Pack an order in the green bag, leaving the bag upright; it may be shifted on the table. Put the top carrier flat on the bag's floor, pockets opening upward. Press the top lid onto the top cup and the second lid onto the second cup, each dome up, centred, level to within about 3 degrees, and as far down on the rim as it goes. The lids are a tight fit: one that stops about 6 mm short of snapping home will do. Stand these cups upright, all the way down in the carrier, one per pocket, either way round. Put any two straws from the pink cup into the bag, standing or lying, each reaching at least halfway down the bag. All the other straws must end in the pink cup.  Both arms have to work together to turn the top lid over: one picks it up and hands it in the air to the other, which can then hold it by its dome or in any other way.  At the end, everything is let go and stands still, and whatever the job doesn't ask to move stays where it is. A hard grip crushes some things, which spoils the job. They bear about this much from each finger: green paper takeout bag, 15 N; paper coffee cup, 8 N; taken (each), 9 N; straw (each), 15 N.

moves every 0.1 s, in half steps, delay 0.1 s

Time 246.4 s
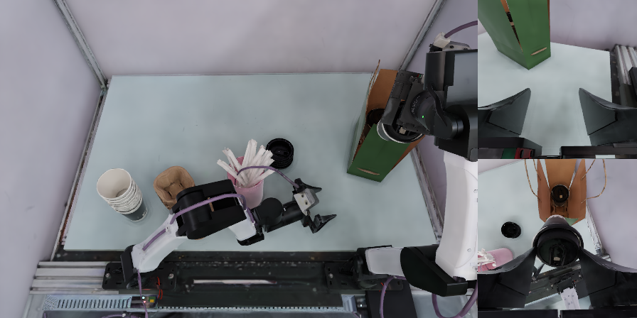C560 R584633357525564573595501467071 L558718346594496534534500406083

R538498575 L538420495495504513500
R526490562502494500500 L538420495496504507500
R522488565502488500500 L533420490496504511500
R521478561506486499500 L522438484492504519500
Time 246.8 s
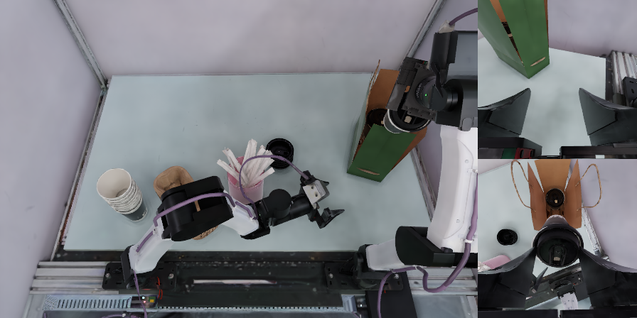C560 R591636366527568568593500463071 L562706346594499534534500406083

R531472569508488500500 L516440481491504525500
R523484560504490499500 L516442483495502517500
R517506558498488502500 L502432488495502515500
R516522554491490502500 L487436495495500517500
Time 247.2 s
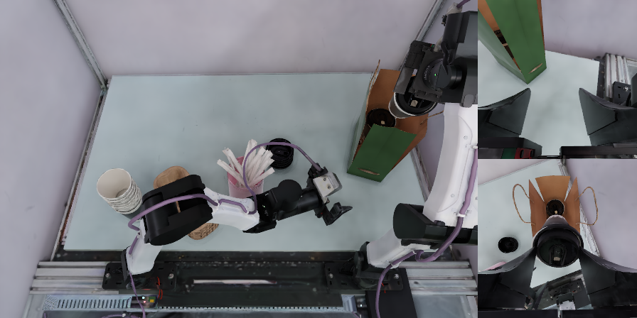C560 R596634376527567570593500464071 L564695343595507532532500405083

R521528557489490504500 L474434497492498521500
R517522546491492504500 L482438500495498513500
R509540534485492505500 L473432511496496511500
R502554521480492508500 L465442524495492513500
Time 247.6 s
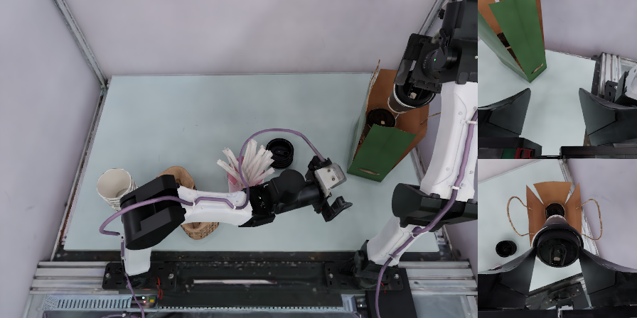C560 R600639385525571566594500465071 L560685342594514531532500405083

R502566519476492509500 L453448533493490517500
R502560513478492510500 L459452535496490511500
R502574511471492511500 L452446546496488507500
R499580504467492512500 L450450549496486509500
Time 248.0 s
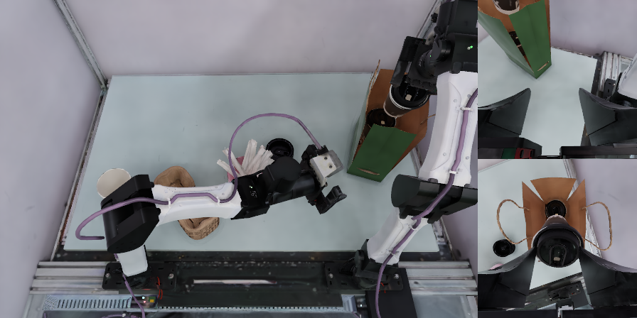C560 R601647389522577560594500465071 L554678344592521534534500406083

R498586500465494513500 L442452556496484511500
R497574495469494512500 L454454548496486507500
R496580489469494512500 L448452547497486505500
R493582484469494512500 L446456548497486505500
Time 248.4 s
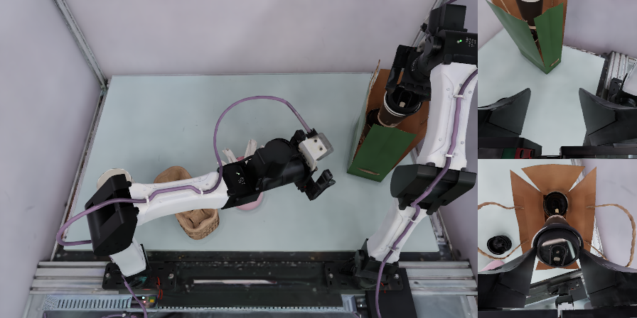C560 R602657392519584550594500465071 L546672350589525539540499409083

R493590482469494512500 L436456557496484507500
R494568489476494509500 L447460551497486505500
R495568493482494509500 L445456550497486504500
R497568495486494509500 L443460550499486504500
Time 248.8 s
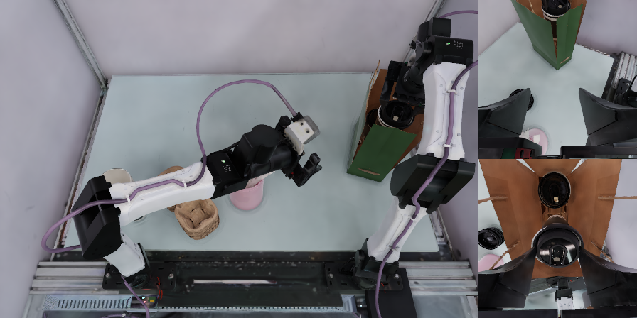C560 R601669390515591538594498466071 L537667357584529545547499412083

R496580491484494509500 L434460556497484505500
R496552491490496508500 L448464547499486504500
R495538493499496506500 L446460546500486502500
R493534493501496504500 L444464544500486502500
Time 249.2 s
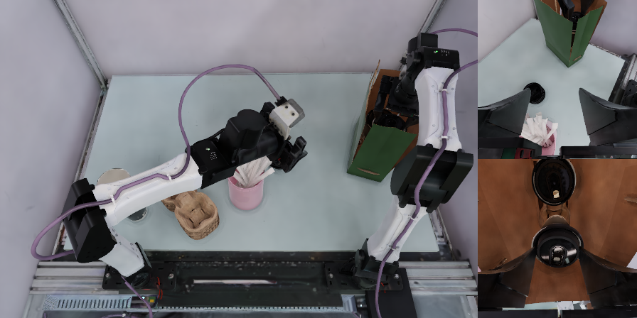C560 R601682389513595529594498466071 L528662364580532552554500416083

R493544486501496504500 L432464556497484504500
R494524489504496503500 L444466548500486502500
R495498493508496502500 L444462546500488502500
R496478499510496502500 L443466542500488502500
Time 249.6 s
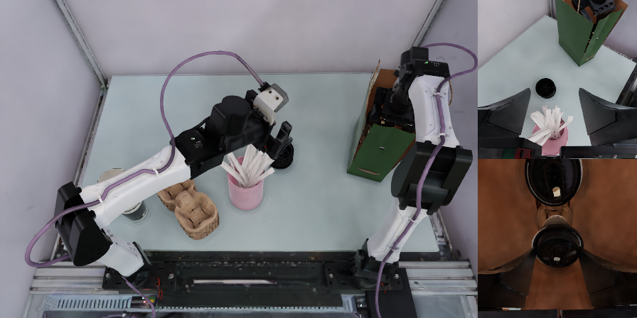C560 R601691388512596525594497466071 L518659371574534558562500421083

R495474495510496502500 L433466550497486504500
R494478489505496503500 L444470544498488502500
R493478486504496503500 L442468537498488502500
R493480486503496505500 L439470531498488502500
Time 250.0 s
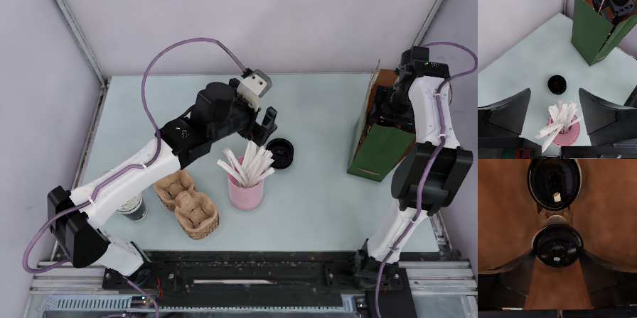C560 R601691389512595528594498466071 L509656378568536564568501427083

R493482486501496504500 L426468534498486502500
R494488487 L439470529500488500500
R496498487 L436468526500488500500
R498504491 L434470524500488500500
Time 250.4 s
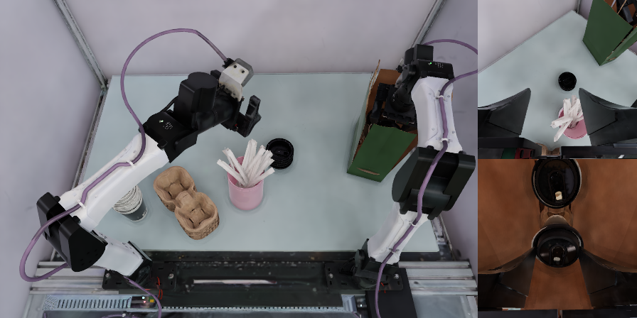C560 R601688389511594531594500467071 L498653382562538569574501433083

R499506494 L419470527498484502500
R501504496 L434472524498486500500
L433470517498486500500
L432472513498486502500
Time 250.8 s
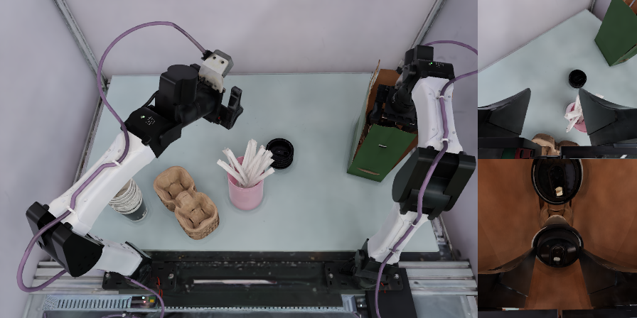C560 R600688387510595529595500468071 L487651385555540573580501440083

R502504502 L418474514496484501500
R501502504 L432474513498486502500
R501502504 L432474505498486500500
R501502504 L431476501498486502500
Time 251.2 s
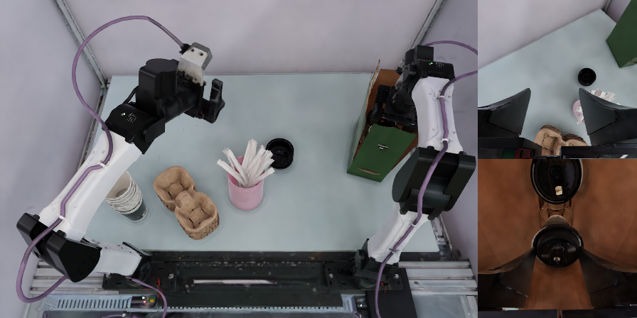C560 R600688387510595529595500468071 L475648387548541578585501447083

R501502504 L416478500496482501500
R501502504 L433478501498486502500
R499502504 L434476495496486499500
R499502504 L433480491496486501500
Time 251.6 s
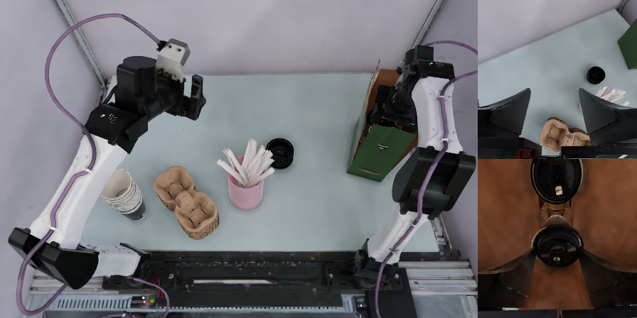C560 R600688387510595529595500468071 L463645386540543581590501456083

R499502504 L416480490494482501500
L432482493496486501500
L434482485496486499500
L434484481496486499500
